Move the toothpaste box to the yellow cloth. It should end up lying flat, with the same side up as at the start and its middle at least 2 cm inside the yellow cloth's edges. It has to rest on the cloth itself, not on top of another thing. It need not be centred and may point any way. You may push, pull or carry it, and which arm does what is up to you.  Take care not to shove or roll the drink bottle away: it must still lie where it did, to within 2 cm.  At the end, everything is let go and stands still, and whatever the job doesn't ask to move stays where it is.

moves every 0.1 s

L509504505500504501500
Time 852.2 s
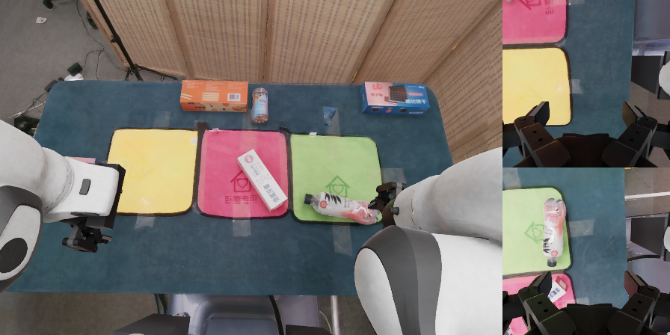C569 R561634267499600501489501401085e551550148 L435634274502600500495500400085e426550156

L517509510500507503500
L536518520500512502500
L551528528499515502500
L562537535498518501500
L569542539497520500500
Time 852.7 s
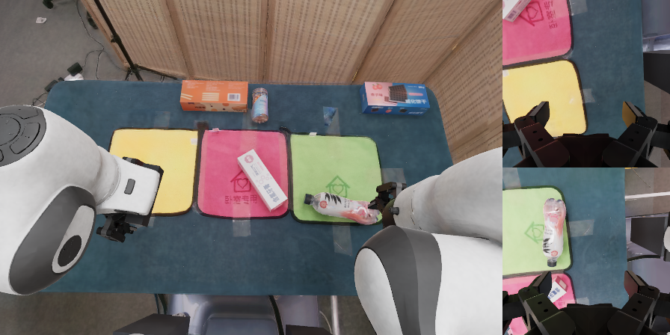C569 R561634267499600501489501401085e551550148 L448640280498600504481503402085e426547164

L572545541496521499500
L572545543495522498500
L572546543495522498500
L571546543496523498500
L570547542496523498500
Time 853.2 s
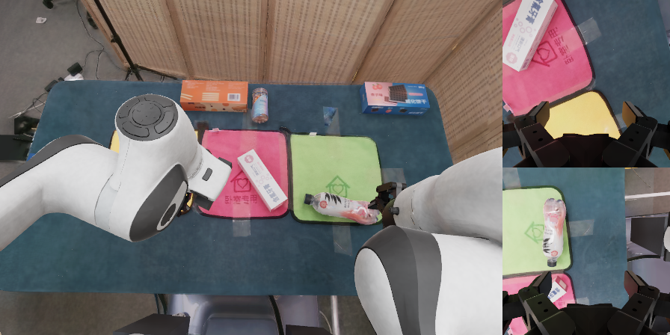C569 R561634267499600501489501401085e551550148 L473654293499600503454502411085e432542191

L569548541496523499500
L567550540497523499500
L565553541498524500500
L562557541499523501500
L559560540499523501500
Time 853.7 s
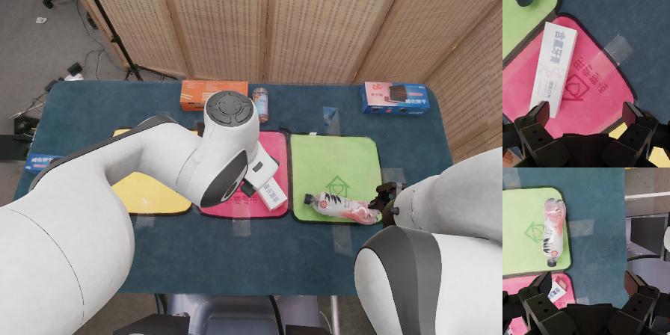C569 R561634267499600501489501401085e551550148 L497670305501600501432502427085e443547218

L552560536499521501500
L545558532499520501500
L532550525499517501500
L523541520499516501500
L513526514500511501500
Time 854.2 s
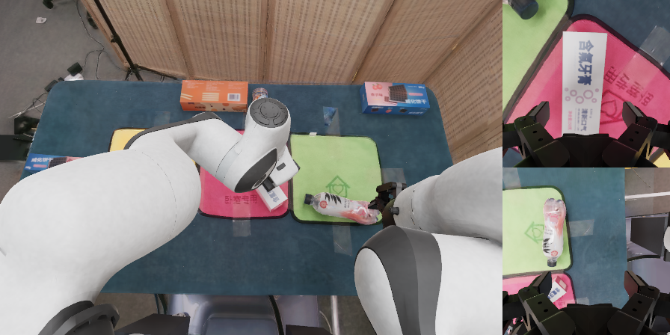C569 R561634267499600501489501401085e551550148 L511688313501600499418500443085e451558236

L507514510501507501500
L503506507501504501500
L502502505501503501500
L501502503501503501500
L501503502501503501500
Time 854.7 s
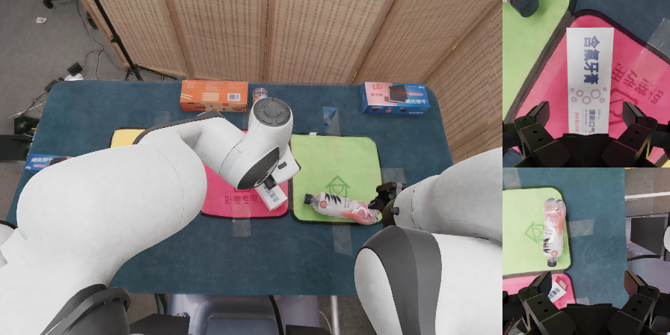C569 R561634267499600501489501401085e551550148 L512690315501600500416500446085e452560238

L501503501
L501504501
L500503501
L500503502
L500502502
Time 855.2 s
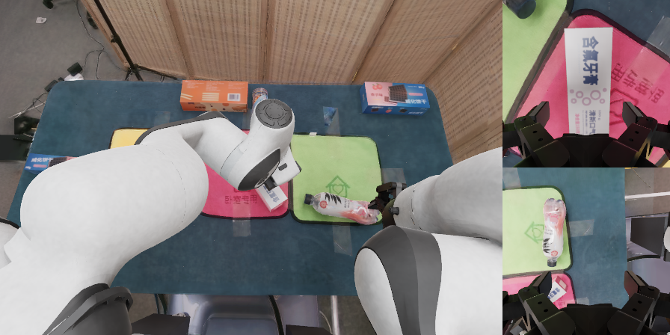C569 R561634267499600501489501401085e551550148 L512691315500600500415500447085e452561239

L500501502
hold
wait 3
L497509500500499500500
L495519499500498500500
L496529498
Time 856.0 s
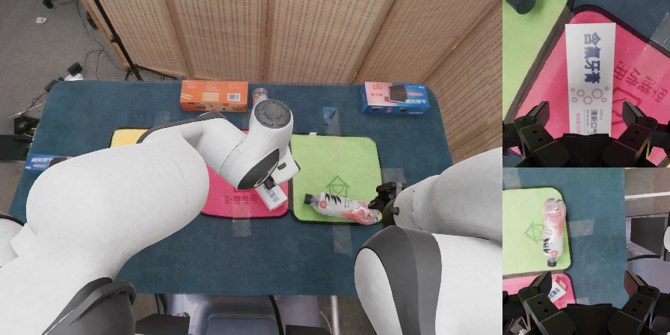C569 R561634267499600501489501401085e551550148 L512693316500600500415500447085e453562240

L497537497
L499534496
L500529495
L501519496
L501511498
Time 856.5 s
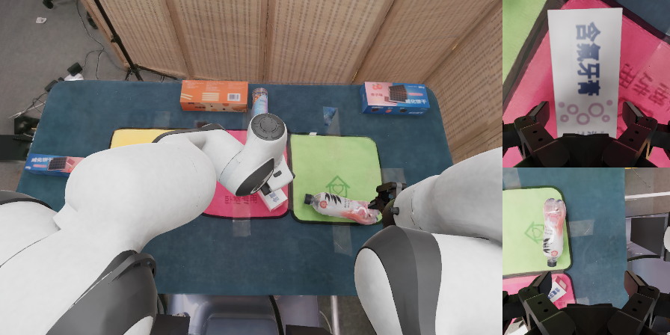C569 R561634267499600501489501401085e551550148 L511705315501600499415500447085e455567245

L501504499
L501500500
L502498500501497501460
L502498500501497501460
L501498499500498501460
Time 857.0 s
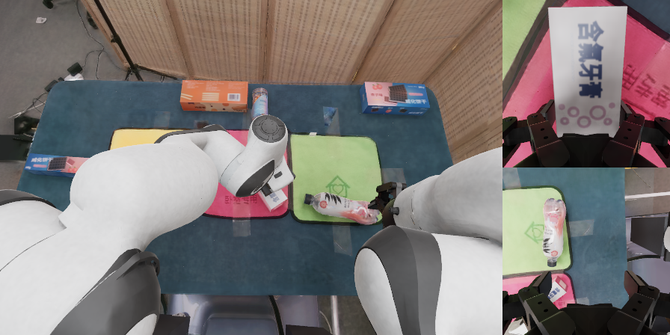C569 R561634267499600501489501401085e551550148 L511705315500600500416500446062e455567245

L501499499500499500460
L499499499500499500460
L499499499500499500460
L499499499500500500460
hold
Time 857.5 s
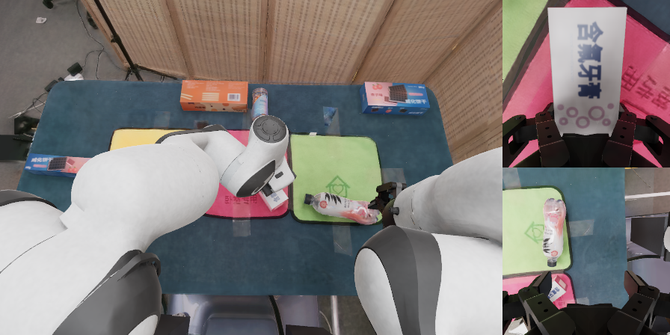C569 R561634267499600501489501401085e551550148 L511705315500600500416500445056e455567245

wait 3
L499488499
L498477499
L491461500
L483446499
L476448497
L471455494
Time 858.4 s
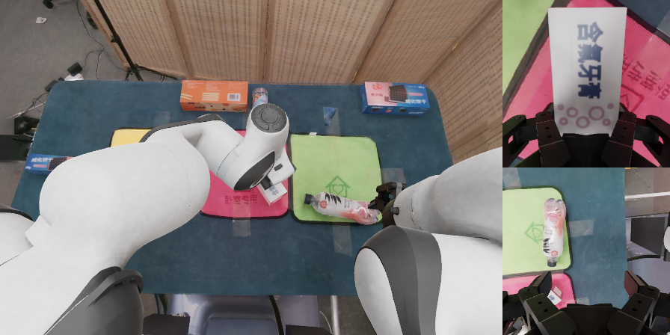C569 R561634267499600501489501401085e551550148 L509696318499600503416500445056e453563241

L477471490497501499490
L485485487496500498490
L495494487496500498490
L500498487496501497490
L502498489496501497490
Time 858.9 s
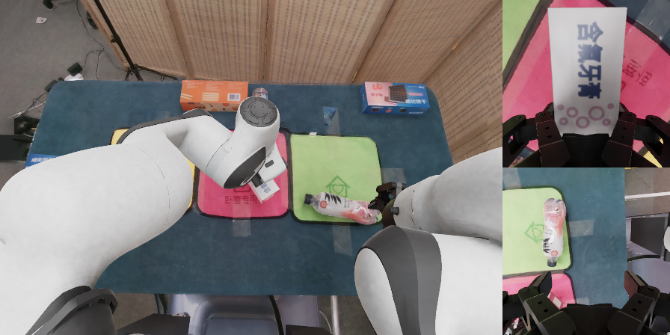C569 R561634267499600501489501401085e551550148 L503690317498600503416500445056e450559237

L502496490496501497490
L501496493497500498490
L499495496
L498495497
L498497498
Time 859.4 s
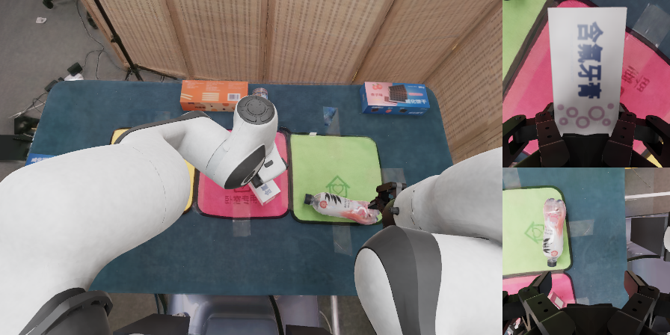C569 R561634267499600501489501401085e551550148 L504689316500600500416500445056e449558237

L499498499
hold
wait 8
L490501501
L478502502
L455502504
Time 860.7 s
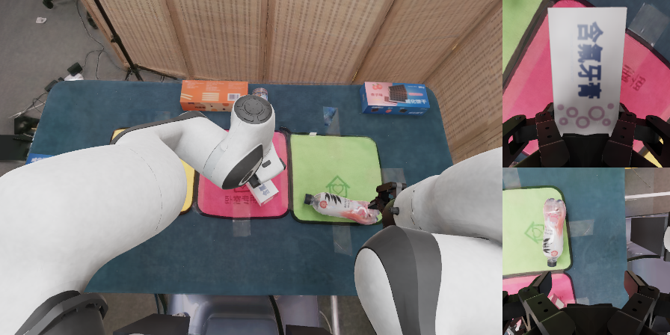C569 R561634267499600501489501401085e551550148 L502689315500600500416499445056e448558236

L435500505
L420498506
L412496506
L412495505503500499490
L414496504503501499490
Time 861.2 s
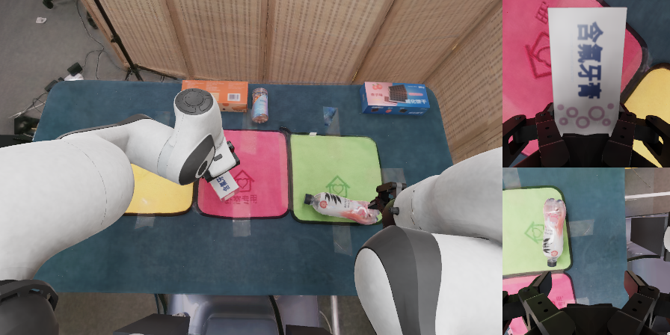C569 R561634267499600501489501401085e551550148 L475690318499600497416498445056e440555235

L417498503503501499490
L418501504503501499490
L424507504
L429512504
L445518504
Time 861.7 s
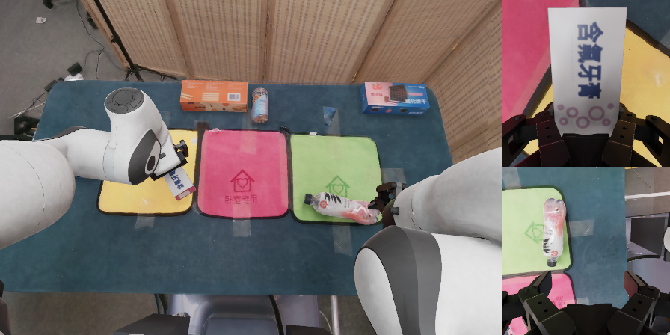C569 R561634267499600501489501401085e551550148 L441692319500600498416499446056e431553233

L458523504
L476528505
L488531506
L496530507
L499528507
